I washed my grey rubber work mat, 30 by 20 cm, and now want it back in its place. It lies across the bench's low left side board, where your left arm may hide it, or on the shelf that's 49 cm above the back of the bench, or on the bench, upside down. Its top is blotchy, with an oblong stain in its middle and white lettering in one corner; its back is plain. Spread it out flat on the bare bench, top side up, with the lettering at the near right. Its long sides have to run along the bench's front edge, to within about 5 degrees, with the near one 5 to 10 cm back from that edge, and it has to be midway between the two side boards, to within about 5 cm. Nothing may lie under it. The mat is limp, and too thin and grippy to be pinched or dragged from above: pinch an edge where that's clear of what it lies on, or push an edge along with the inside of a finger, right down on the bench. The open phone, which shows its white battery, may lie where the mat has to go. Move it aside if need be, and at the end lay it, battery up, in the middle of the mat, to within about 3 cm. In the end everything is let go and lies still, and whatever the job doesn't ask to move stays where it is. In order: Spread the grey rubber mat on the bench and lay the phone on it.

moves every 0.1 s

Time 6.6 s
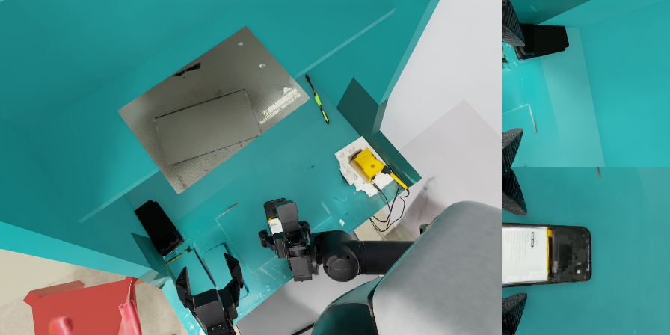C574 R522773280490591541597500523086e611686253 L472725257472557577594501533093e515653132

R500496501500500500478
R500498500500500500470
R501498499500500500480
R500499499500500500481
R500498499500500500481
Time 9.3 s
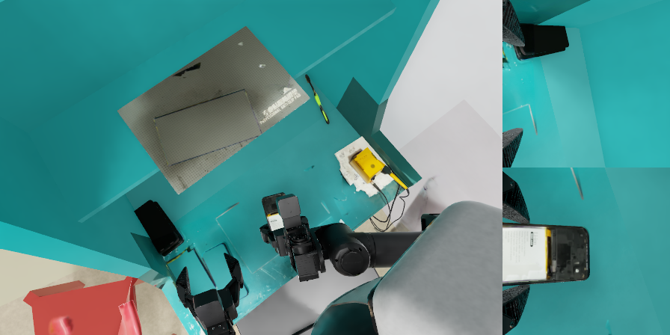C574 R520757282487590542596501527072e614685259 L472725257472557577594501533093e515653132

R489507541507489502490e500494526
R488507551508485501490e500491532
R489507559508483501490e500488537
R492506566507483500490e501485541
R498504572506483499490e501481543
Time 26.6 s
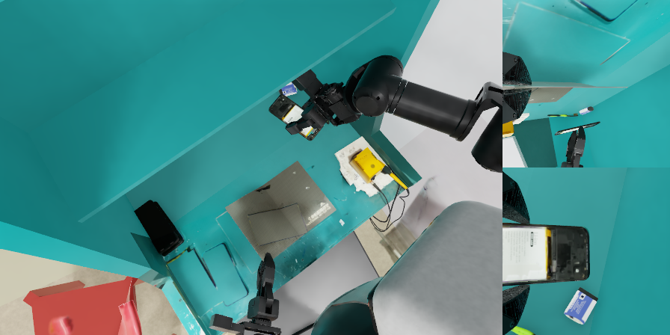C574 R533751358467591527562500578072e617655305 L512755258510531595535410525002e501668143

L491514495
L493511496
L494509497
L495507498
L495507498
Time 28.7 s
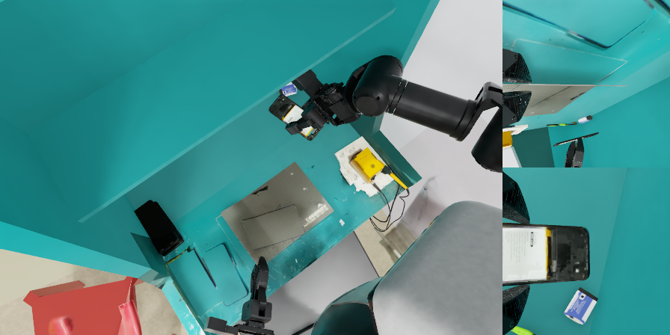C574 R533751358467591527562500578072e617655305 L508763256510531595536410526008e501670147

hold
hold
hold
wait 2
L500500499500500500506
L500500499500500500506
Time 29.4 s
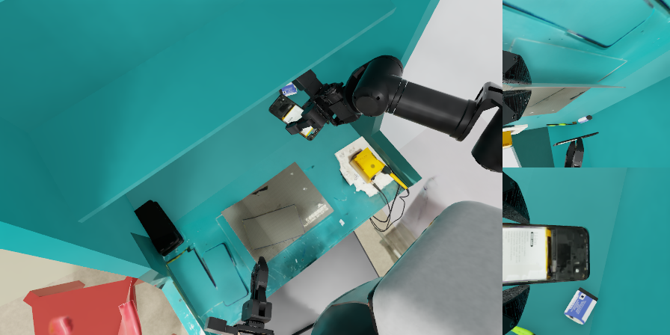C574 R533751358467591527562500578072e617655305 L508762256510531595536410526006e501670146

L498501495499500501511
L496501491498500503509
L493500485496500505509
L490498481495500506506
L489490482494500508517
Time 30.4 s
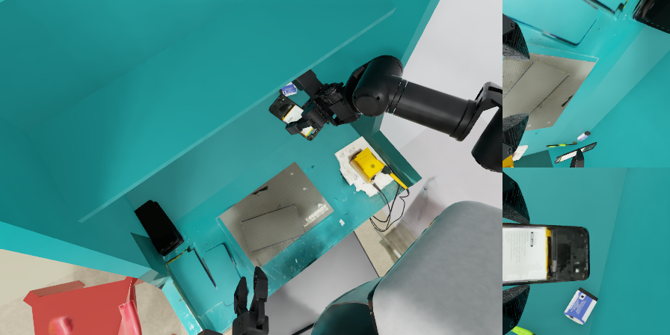C574 R533751358467591527562500578072e617655305 L500746248500549587555427541069e494653132

L495472502497500505529
L498481502499501503518
L499492499499500502509
L500497499
hold
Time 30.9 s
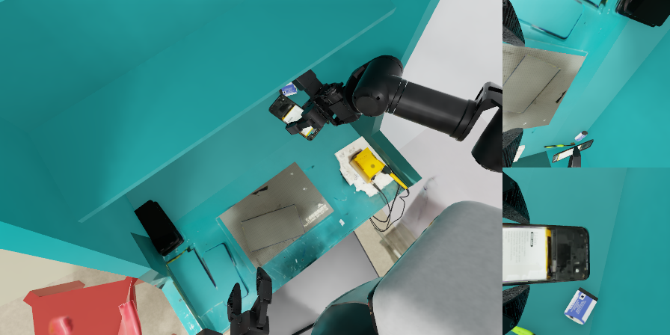C574 R533751358467591527562500578072e617656305 L499739248497550586558431542092e492648129

hold
hold
R497504493e500502498
R488513472501497499490e500508494
R478525440502493499490e499516488
R470532408501490499490e500522482
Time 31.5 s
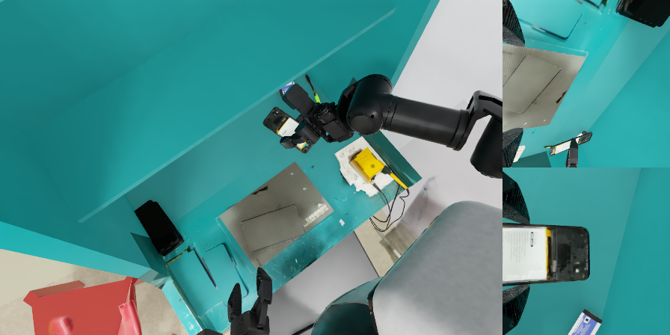C574 R527756345467590529559496581072e617659302 L499739248497551586558431543092e492648129

R473533386499489499490e500524478
R478526377498490501490e501524477
R486518381496493501490e502521477
R495511399495495500490e501517481
R498504435496496501490e501510488
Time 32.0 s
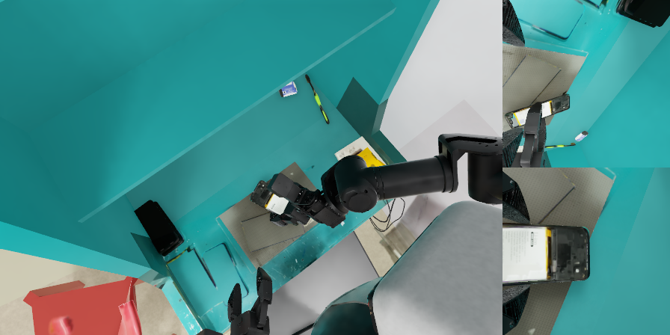C574 R520766293463591521549499587072e618669292 L499739248497551586558431543092e492648129

R499501473e501504495
R500500495
hold
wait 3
R499502500
R499504500
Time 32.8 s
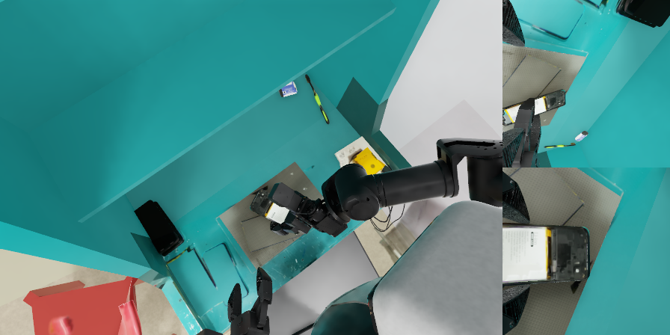C574 R520766289463591520548500588072e618670291 L499739248497551586558431543092e492648129

R500505499
R500505498
R500506498
R499505498
R499505498
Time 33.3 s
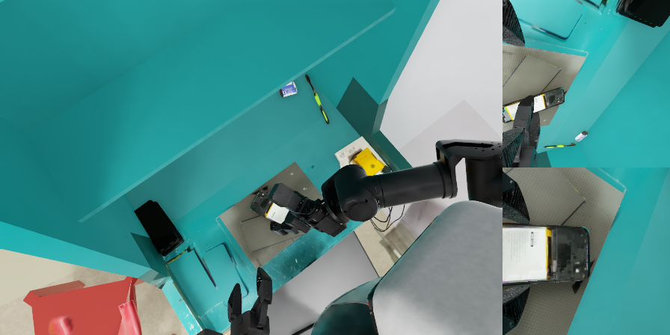C574 R520768290463591520548500588072e618670290 L499739248497551586558431543092e492648129

R499505498
R500505498
R500505497
R499505497
R499505497
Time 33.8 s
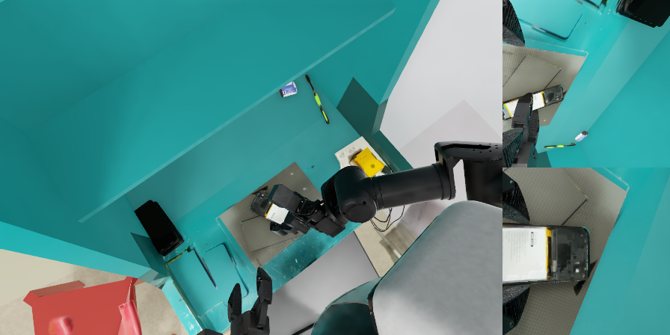C574 R520770290463591520548500588072e617671290 L499739248497551586558431543092e492648129

R499505498
R500504498
R500502498
R499501498
hold
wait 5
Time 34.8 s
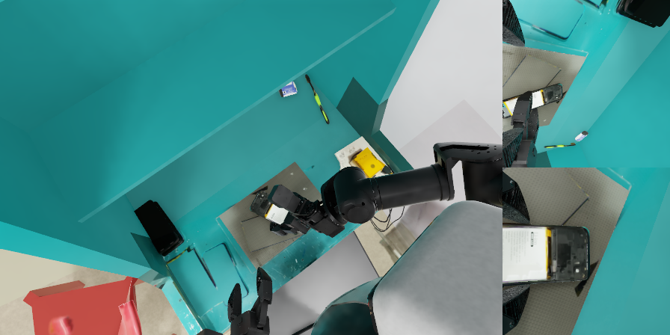C574 R520772289463591520548500588072e617671289 L499739248497551586558431543092e492648129

R500500499500500500508
hold
hold
hold
hold
R500498499500500500520
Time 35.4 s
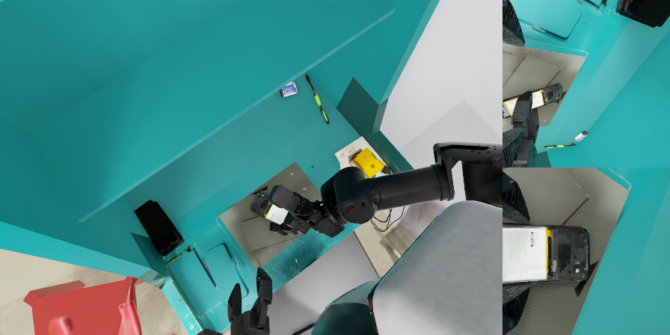C574 R520771289463591520548500588074e617671290 L499739248497551586558431543092e492648129

R500497499500500500520
R500481500500500500517
R502466503500500499508
R499452507
R499447508
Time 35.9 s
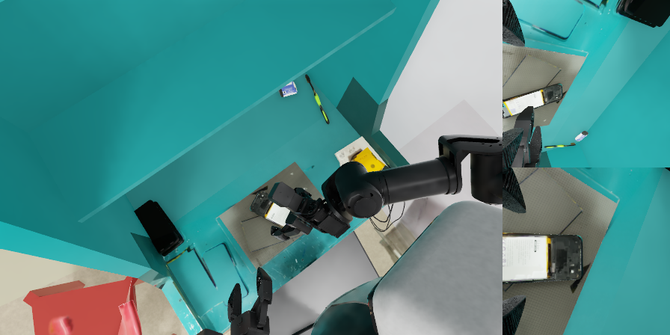C574 R520757288464591519548500588093e619668293 L499739248497551586558431543092e492648129

R498456506
R499467506
R501484505
R501494505
R502500505
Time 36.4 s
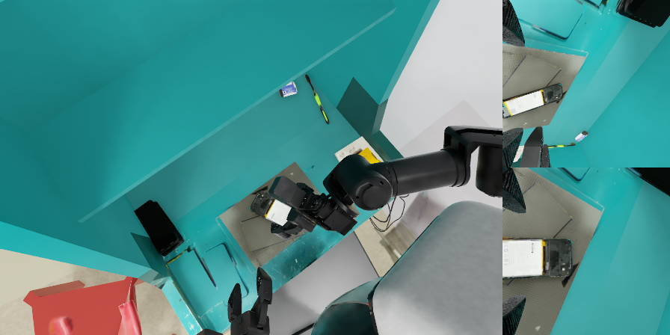C574 R519747288463591519548501588093e621666295 L499739248497551586558431543092e492648129

R502500504
R502500504
R502500505
R501499504
R500500502
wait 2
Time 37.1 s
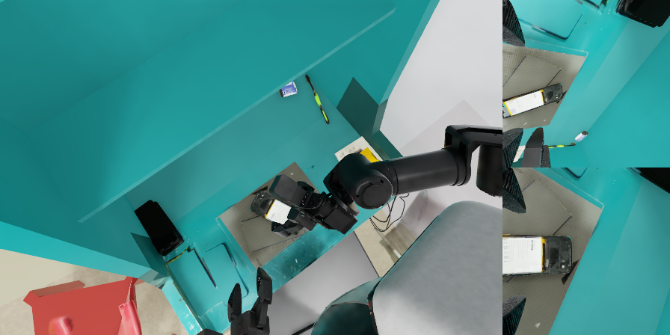C574 R520747289463591520548500588093e621665295 L499739248497551586558431543092e492648129

hold
hold
hold
hold
hold
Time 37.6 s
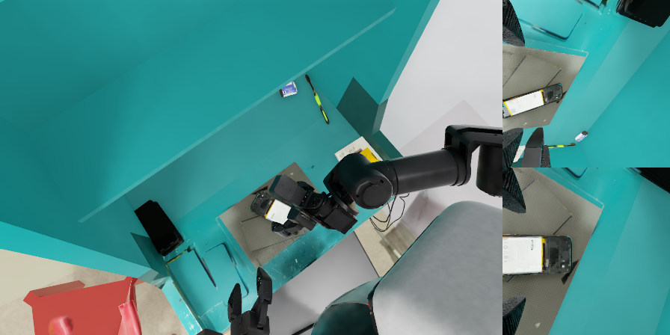C574 R520747289463591520548500588093e621665295 L499739248497551586558431543092e492648129

hold
hold
hold
hold
hold
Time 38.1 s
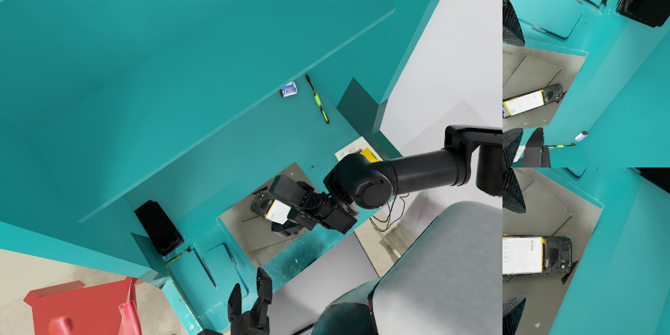C574 R519747289463591520548500588093e621665295 L499739248497551586558431543092e492648129

done
